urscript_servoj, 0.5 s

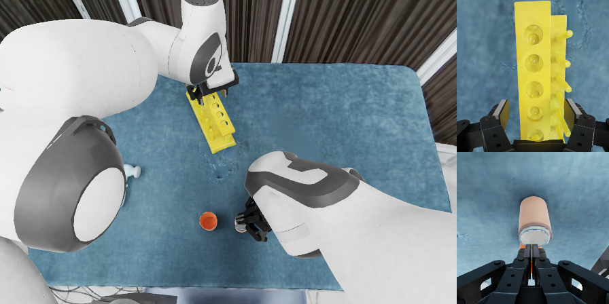R joints 35 -5 -6 -164 81 148 -6, 280 -23 86, -6 57 -82, -100 -8 1, 1. L joints -10 27 -5 -108 3 134 90, 611 89 116, -2 0 -100, -48 88 1, 60. Camera 137 -12 849, 39 5 -92, 9 -100 -2
servoj([0.6096, -0.0877, -0.0977, -2.8592, 1.4198, 2.5896, -0.0982]) # right
rq_move(251) # right
servoj([-0.1743, 0.4724, -0.0885, -1.8779, 0.0519, 2.3353, 1.5709]) # left
rq_move(75) # left

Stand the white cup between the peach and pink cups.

servoj([0.6107, -0.0616, -0.0971, -2.8570, 1.4650, 2.5929, -0.1553]) # right
rq_move(254) # right
servoj([-0.1773, 0.5148, -0.0856, -1.8708, 0.0588, 2.3828, 1.5641]) # left
